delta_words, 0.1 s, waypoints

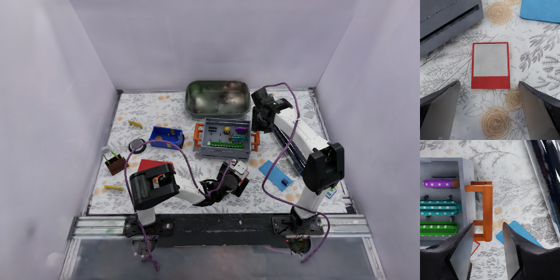R 209 815 570, 6 88 48, 99 -1 -10, 39. L 103 944 397, 56 46 69, 77 3 -64, 77. Camera 975, -1 84 54, 100 1 0

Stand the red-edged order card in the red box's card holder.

R right 0 ccw 1 close 1 L right 6 down 4 away 3 tipaway 1 tipright 3 open 1
